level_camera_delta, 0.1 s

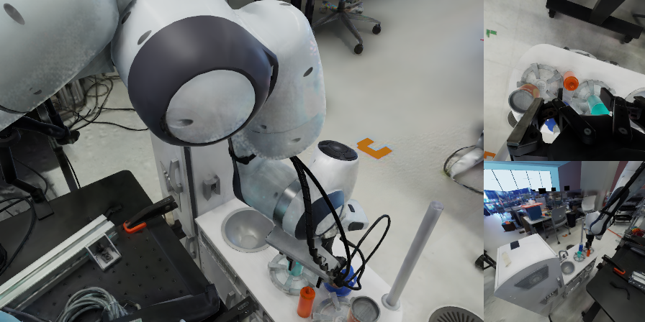R 141 773 474, -6 100 -7, -80 0 60, 66. Camera 924, 0 67 74, 100 0 0

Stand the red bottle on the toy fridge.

R508504500501498498501
